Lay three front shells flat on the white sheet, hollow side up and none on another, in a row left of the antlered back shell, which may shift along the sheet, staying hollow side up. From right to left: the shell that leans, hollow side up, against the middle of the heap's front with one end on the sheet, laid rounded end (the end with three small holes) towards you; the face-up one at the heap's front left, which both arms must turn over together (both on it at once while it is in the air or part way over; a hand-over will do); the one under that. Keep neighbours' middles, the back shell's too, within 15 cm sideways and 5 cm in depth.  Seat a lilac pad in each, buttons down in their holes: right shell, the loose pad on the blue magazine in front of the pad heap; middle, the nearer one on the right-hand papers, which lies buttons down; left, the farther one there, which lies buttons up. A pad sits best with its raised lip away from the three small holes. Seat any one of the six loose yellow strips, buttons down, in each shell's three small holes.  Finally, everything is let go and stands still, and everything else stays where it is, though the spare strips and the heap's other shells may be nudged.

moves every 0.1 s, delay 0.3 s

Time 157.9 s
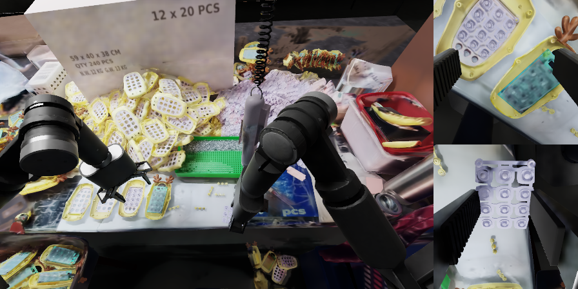C555 R503636287485599503487501401042e574595247 L438636306499600505576497564073e381589261

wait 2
R496507504e494504495
R489523512501501501500e482510484
R485536513e474514475
R489532505498500500500e477510479
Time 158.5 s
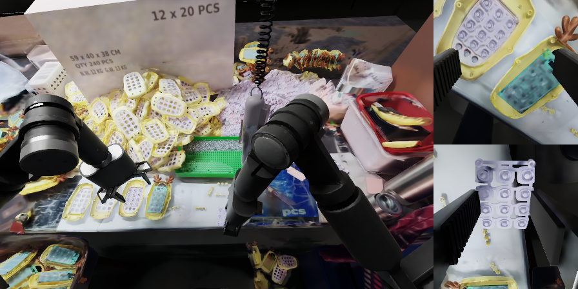C555 R502638289485599504487502401042e570596244 L438636306499600505576497564073e381589261

R494514498e488503491
R498503498
hold
hold
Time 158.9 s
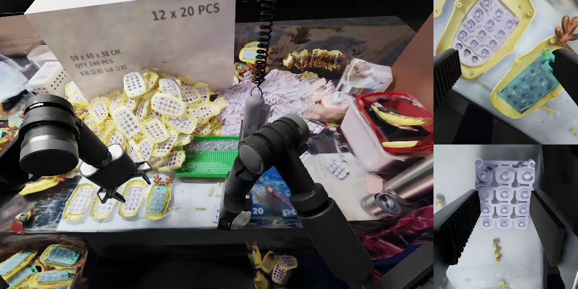C555 R499648292485599503486501401042e564599240 L438636306499600505576497564073e381589261

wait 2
R500502500
R500503499
R501502500e509497507
R500500500
R500500500500500500500
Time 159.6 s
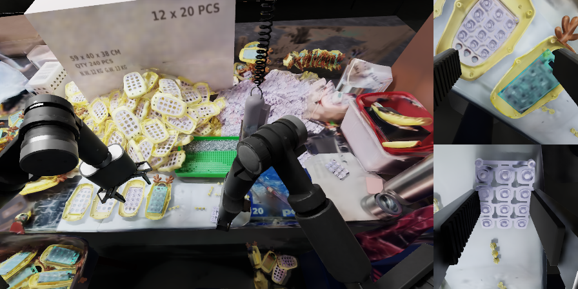C555 R498648292484599503487501401042e564599239 L438636306499600505576497564073e381589261

R498500499
hold
hold
hold
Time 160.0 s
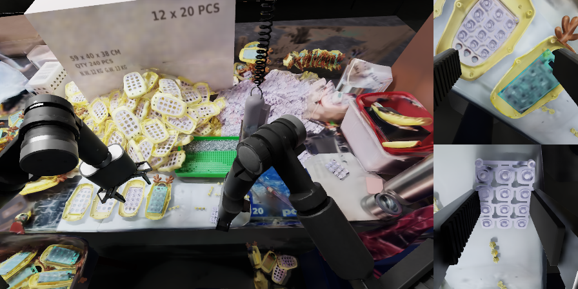C555 R498648292484599503487501401042e566598241 L438636306499600505576497564073e381589261

R500500500500500500514
R500500500500500500514
R500500500500500500511
hold
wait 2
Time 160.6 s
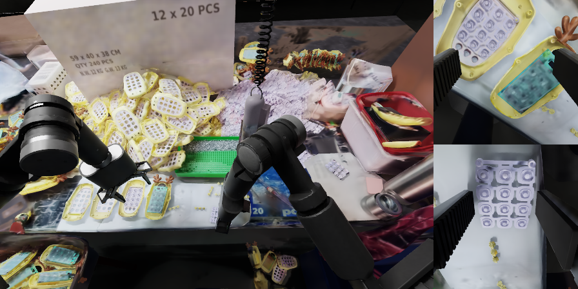C555 R498648292484599503486501401054e566598241 L438636306499600505576497564073e381589261

hold
R500493500
R500486500
R517475494
R533465487e527500510
R541464495e533496515
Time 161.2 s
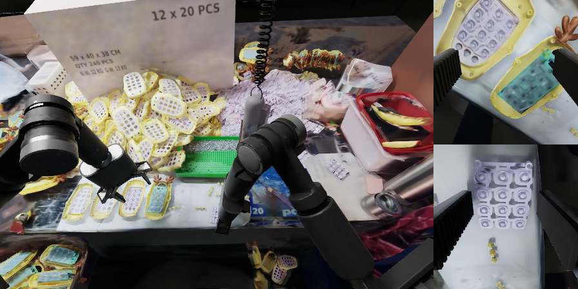C555 R499644290484599502487500401054e569598242 L438636306499600505576497564073e381589261

R546464504
R527479505505477499500
R507495505509454499500
R504500503509450499500
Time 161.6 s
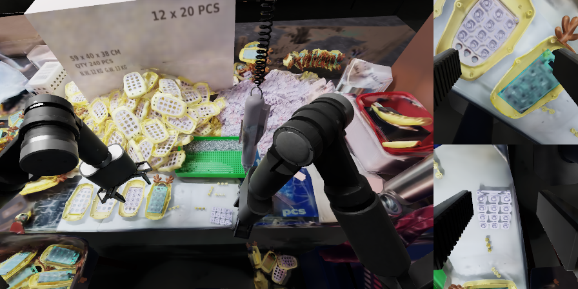C555 R513630287484599502487499401054e576596246 L438636306499600505576497564073e381589261

R504501502509450498500
R504500503509450498500
R504500503509449499500e525477518
R504500503510449499500e524477517
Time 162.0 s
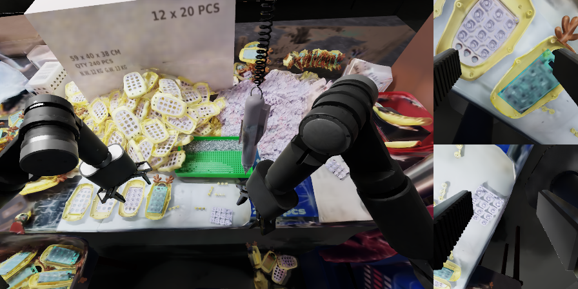C555 R515629287483598502568513428054e589589254 L438636306499600505576497564073e381589261

R505500503510450498500
R503499502505474498500
R503499503501497499500
hold
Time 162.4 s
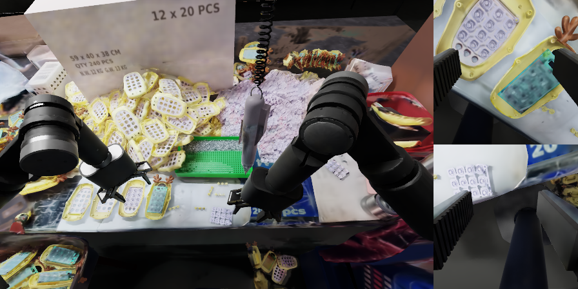C555 R515629287483598502598517493054e595583258 L438636306499600505576497564073e381589261

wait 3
R501501501e501500500
R506502505500498499500e504499501
R512505511501496498500e507497501
R518507517501494498500e511496501
R525508521500493497500e515495502
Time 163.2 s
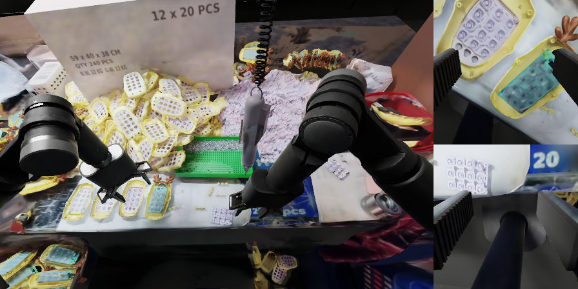C555 R517630289484599502599516498054e599580260 L438636306499600505576497564073e381589261

R531509526501493497500e517493502
R536510529501491497500e520492502
R541510530500490496500e521491502
R545509531501490496500e522489501
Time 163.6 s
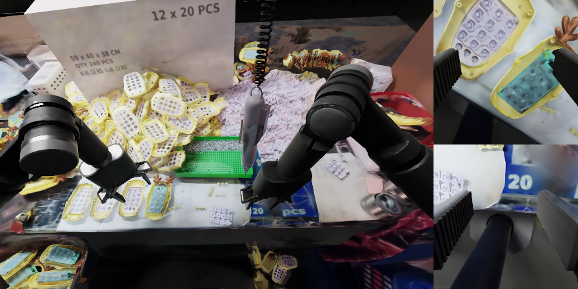C555 R529634298488599502599511512054e604577260 L438636306499600505576497564073e381589261

R548508531501490497500e524489500
R552508531500490496500e524489500
R554507529500490496500e523488500
R554505527500491497500e523488498
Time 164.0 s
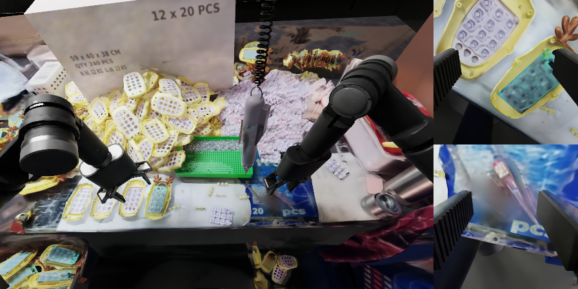C555 R548637311494600501595506530054e613573260 L438636306499600505576497564073e381589261

R554504525500491498500e523488498
R552503523500492498500e521489497
R550501520501493498500e519490497
R544500516501493498500e517490497
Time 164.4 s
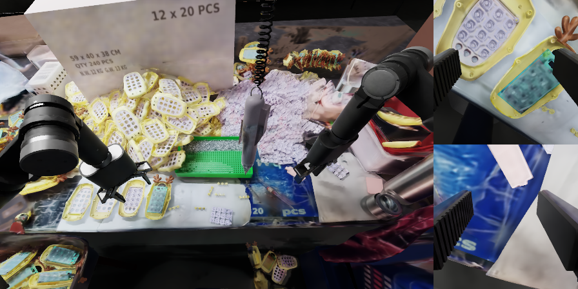C555 R570640321497600500589502545054e622568260 L438636306499600505576497564073e381589261

R540500513500494498500e514491498
R532499510500496499500e511493498
R524499507500497499500e508495498
R514500504e505497499
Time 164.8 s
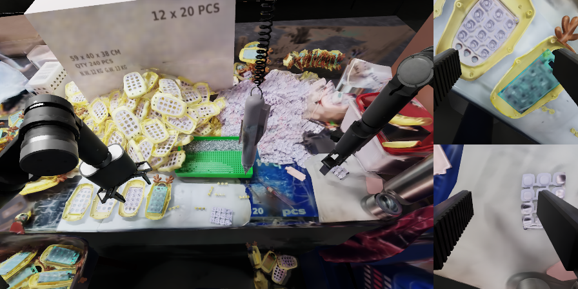C555 R588640327500600500583500555054e629565258 L438636306499600505576497564073e381589261

R505500501e502499500
hold
hold
hold
